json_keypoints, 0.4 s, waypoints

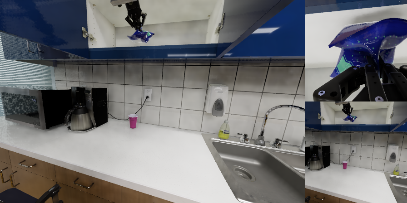R 642 -52 739, 70 -5 -71, 7 100 0, 11. Camera 17 -328 409, 95 25 -16, 26 -96 6
{"arm": {"points": [558.0, -46.4, 823.9, 641.2, -67.6, 738.7, 643.4, -37.0, 738.8]}}

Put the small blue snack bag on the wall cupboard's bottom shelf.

{"arm": {"points": [629.5, -42.3, 784.9, 714.3, -63.6, 701.3, 716.4, -33.8, 701.3]}}
